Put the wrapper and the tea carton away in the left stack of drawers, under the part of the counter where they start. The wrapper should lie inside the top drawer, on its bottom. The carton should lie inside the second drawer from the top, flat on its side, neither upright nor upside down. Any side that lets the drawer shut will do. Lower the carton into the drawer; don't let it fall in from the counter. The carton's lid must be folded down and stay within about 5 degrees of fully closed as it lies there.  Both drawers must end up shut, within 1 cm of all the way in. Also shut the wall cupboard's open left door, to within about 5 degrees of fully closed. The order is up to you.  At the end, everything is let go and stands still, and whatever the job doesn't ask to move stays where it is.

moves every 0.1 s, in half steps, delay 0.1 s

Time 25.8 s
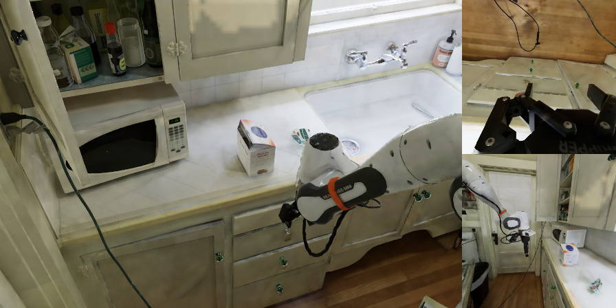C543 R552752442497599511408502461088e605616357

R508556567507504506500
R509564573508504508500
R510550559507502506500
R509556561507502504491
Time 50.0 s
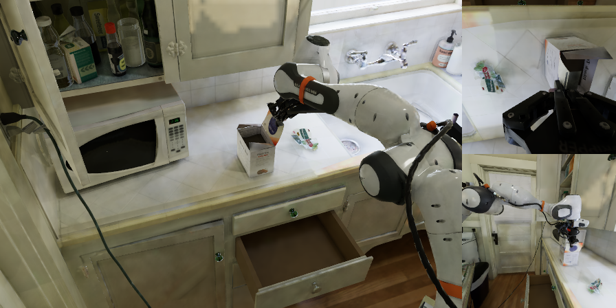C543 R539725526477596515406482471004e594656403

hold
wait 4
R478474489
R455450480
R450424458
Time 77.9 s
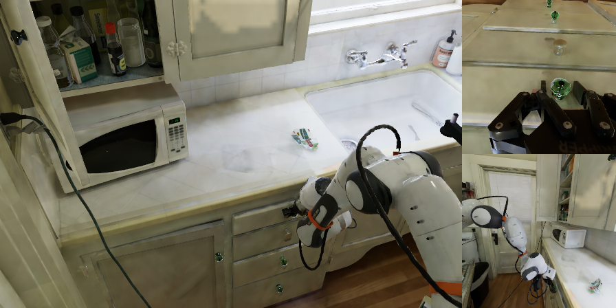C543 R558812500485589544406501465039e591673409

R503508484496506501461
R503506486496504501470
R503506486496504501472
R503506486496504501472
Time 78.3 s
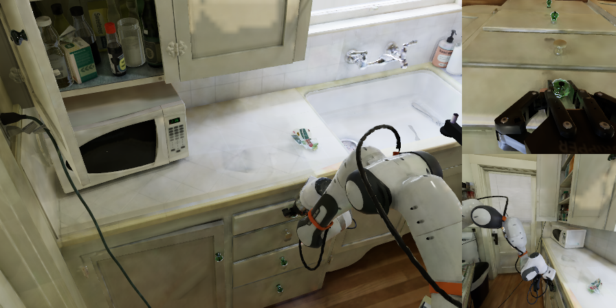C543 R558812500485589544406501466028e591673409

R503506486496504501472
R503506486
R503506486
R503506486
R503506486
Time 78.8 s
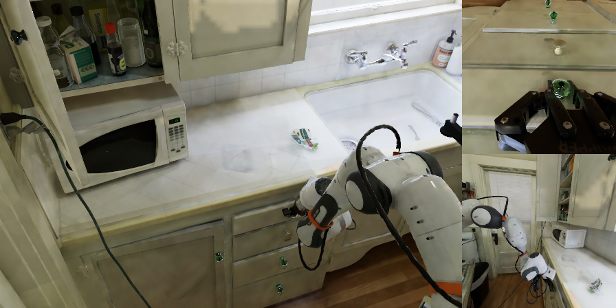C543 R558812500485589544405500468028e591673409

R510506465495500497490
R516506444491500496490
R526506418487498495490
R533506397485498493490
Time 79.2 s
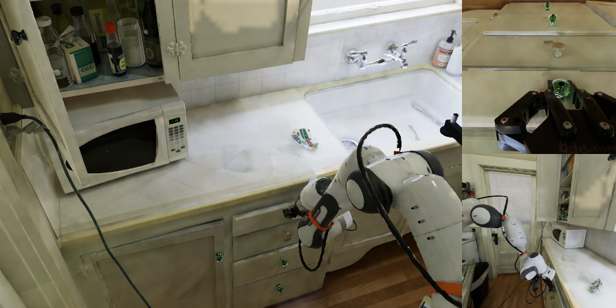C543 R559812496486590542405499469028e591671408

R536506389485498493490
R538504383485498493490
R538504381485496493490
R537504385485496493490
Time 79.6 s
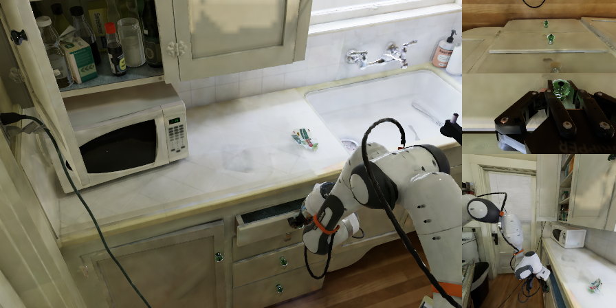C543 R563813483488593535405499470028e592664406

R537502385485496493490
R537502387487494493490
R536502391487494493490
R535502393487494493490
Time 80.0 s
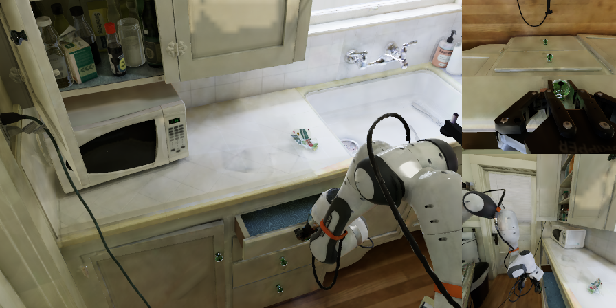C543 R568813469490595528405499470028e592658404

R532500399489494494490
R530500408491494494490
R525500424493494494490
R520500437495494495490
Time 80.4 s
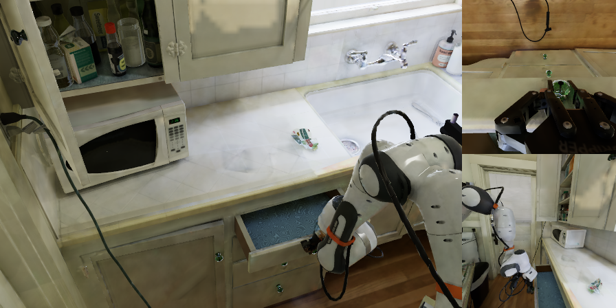C543 R573813456492597522405499470028e593654402

R515500450497494495490
R512500462499494496490
R509498469498494498490
R507498477500494498490
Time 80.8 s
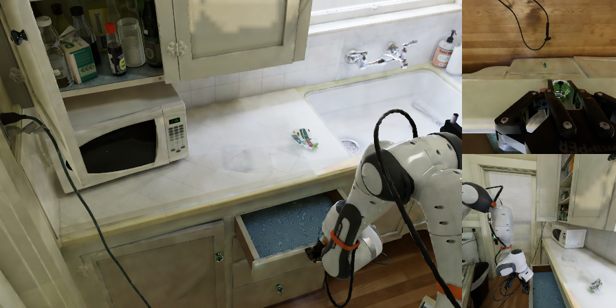C543 R575813449493598518404499470028e593652400

R507498479500494498490
R506498481500494498490
R506498483500494498490
R503498486502494498490
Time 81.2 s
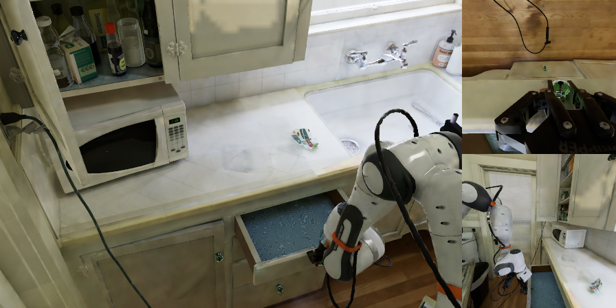C543 R576813446494598517404499471028e594651400

R502498490502494498490
R501498494502494498526
R500498498504494499526
R500498500504494499526
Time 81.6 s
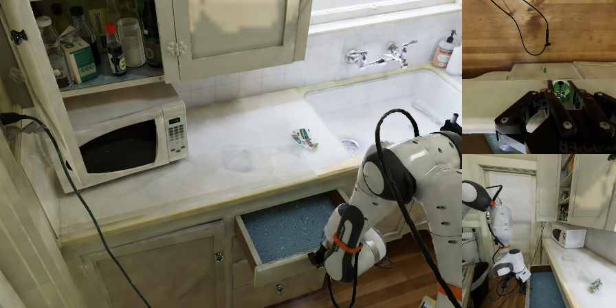C543 R577813443494599515404499471036e593651400

R496496509506494499518
R495490523508494500509
R496490528508494500500
R498492526508496500500
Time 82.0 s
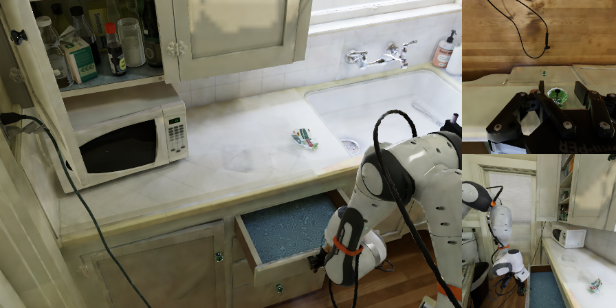C543 R576814442495599515405499469054e593651399

R500494520506496499500
R501496513
R501500504
hold
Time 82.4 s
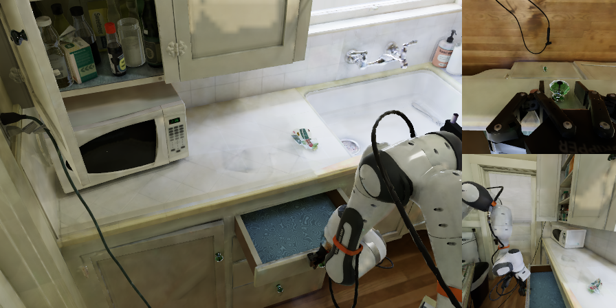C543 R576813445495598518405500468054e592651399

hold
hold
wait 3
R505458487496500499500
R509416475492500498500
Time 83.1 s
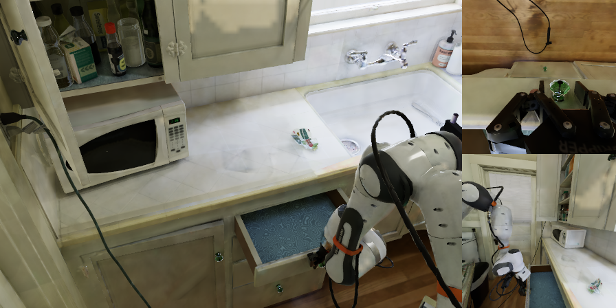C543 R576812445494598518405501468054e593648398

R514374464490500498500
R518340455486500497500
R515366458488502497500
R519370488496496499500
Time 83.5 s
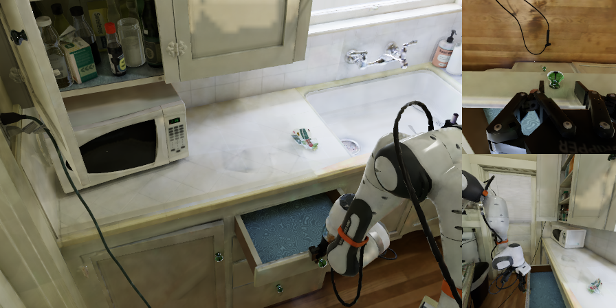C543 R576798443495599515405500467054e599639391

R519376516502492502500
R518382549507488504500
R520384576511486506500
R521388591513486505500
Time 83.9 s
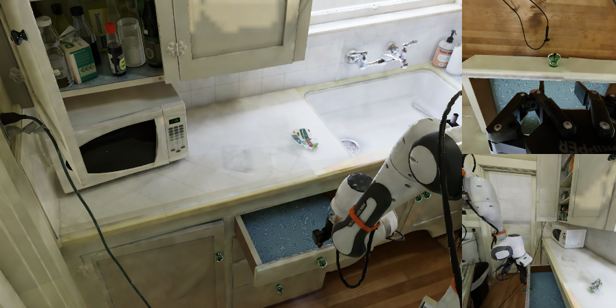C543 R577781450491598519407499462054e609628382

R515392599513486505500
R510396605513486507500
R504398605513484507500
R503404609514484509500
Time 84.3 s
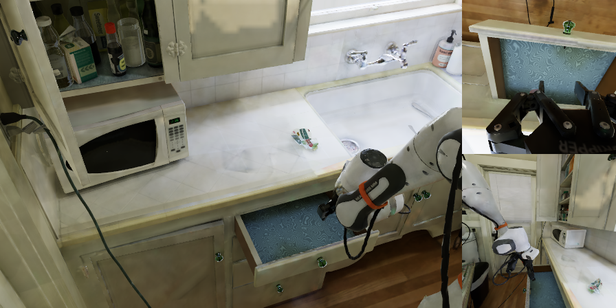C543 R579766467486595527411500455054e617624378

R502410613514484509500
R500428604512486509500
R495446599510488510500
R490460592508488512500
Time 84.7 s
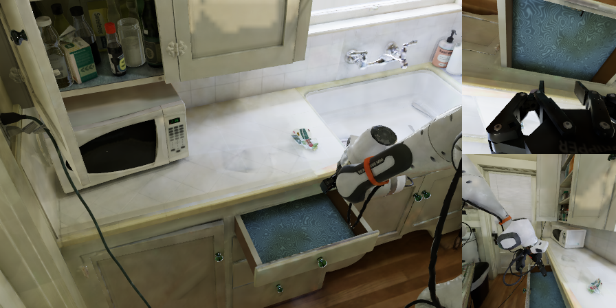C543 R581753484481592535414502449054e623625379

R488472592506488511500
R487476596507488514500
R487480596507488514500
R487484599507488514500
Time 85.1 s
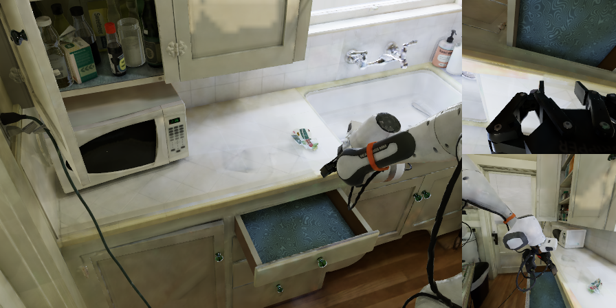C543 R581749497476588540417502444054e628629384

R486488603507488516500
R484488601507488516500
R484492603507488516500
R485496605509488516500
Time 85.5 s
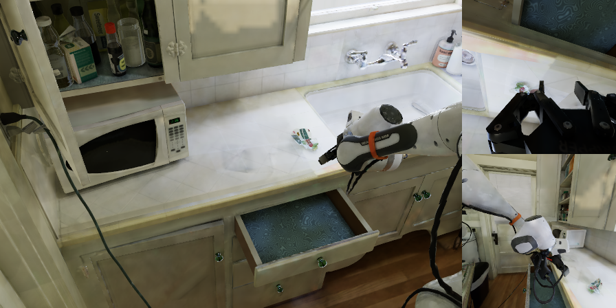C543 R580748510469585543420502439054e633636391

R484496603509490514500
R485498605509488514500e528582559
R484498609509488514500
R485496607509488514500
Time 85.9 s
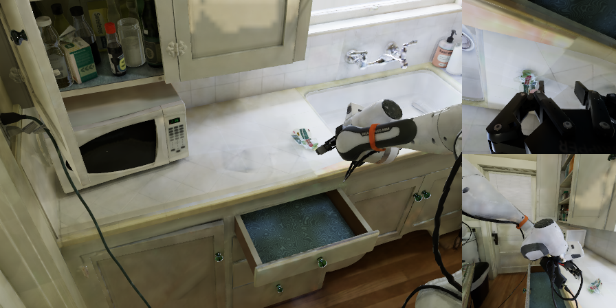C543 R580748524463581546424502435054e637646399

R483496609509488516500
R481496608509488516500
R483496605509490516500
R486494583507492514500
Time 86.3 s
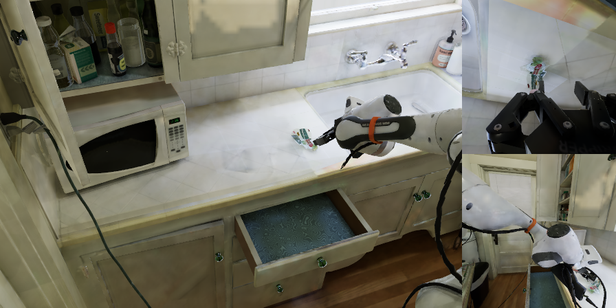C543 R579749537457577547427501431054e639657405

R486492573506494511500
R488490565506494510500
R489486559504494509500
R490486553504494509500
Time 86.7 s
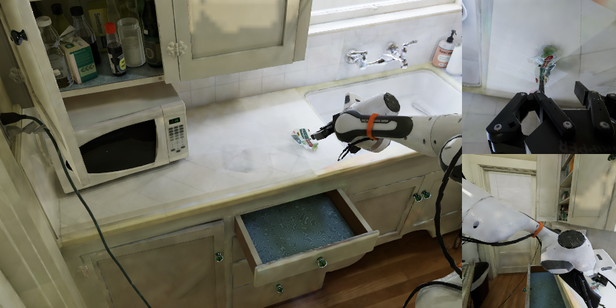C543 R578750546453574548429501430054e638666410

R492486547504494509500
R493486541503496507500
R494486536503496507500
R495484534503496507500
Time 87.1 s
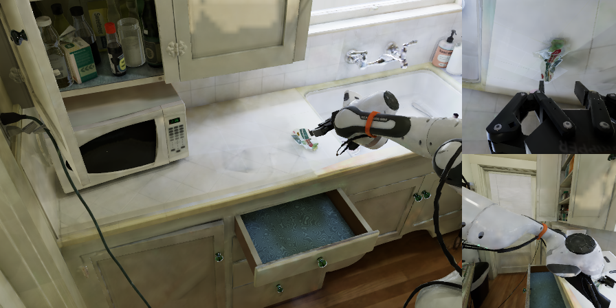C543 R578751551451572549430501428054e637672412

R495484532503496507500
R496484528503496507500
R497484522
R499484516
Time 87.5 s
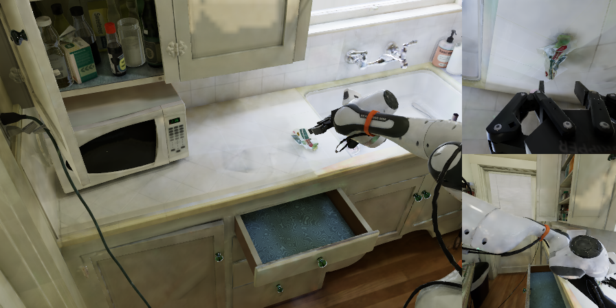C543 R577751553449571549431501428054e636675413

R497484512
R498482510
R496482507
R499484506
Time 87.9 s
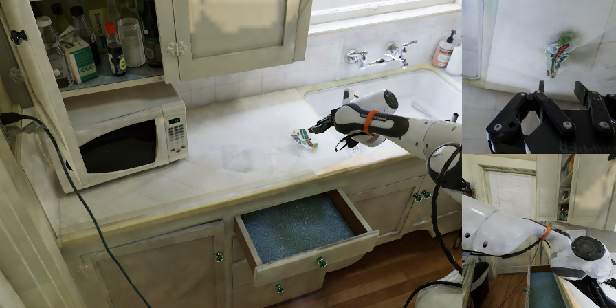C543 R577750554448570549431500427054e636676413

R499490504
hold
hold
hold
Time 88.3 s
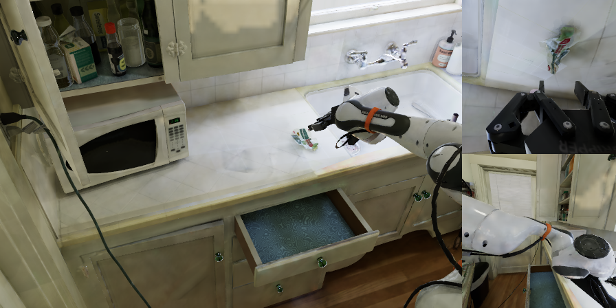C543 R577748555447570549432500427054e636677413

hold
hold
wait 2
R492526507
R483550515
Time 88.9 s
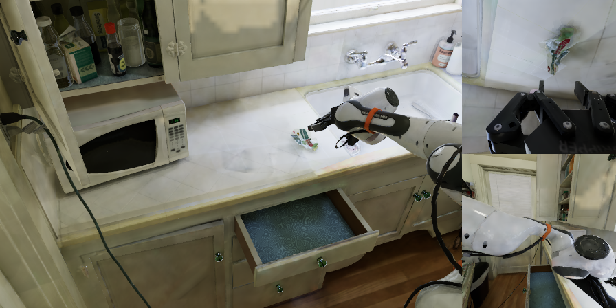C543 R577749555447570549432500427054e635678414

R480556516
R475560523
R476554525
R480546528
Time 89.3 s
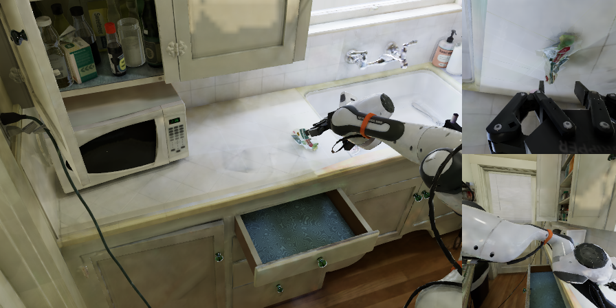C543 R573757556446569548432498426054e633684415

R486536526
R489528524
R491522523
R493518521
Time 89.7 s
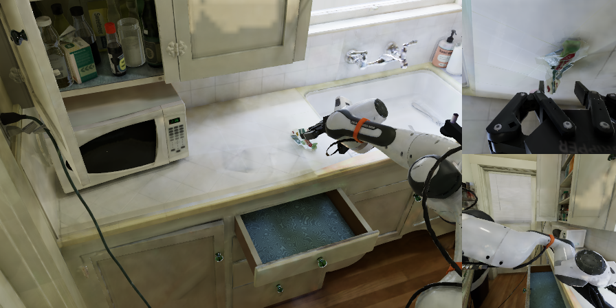C543 R571762559446569548432498426054e628690416

R492518519
R492518517
R492518517
R493516515
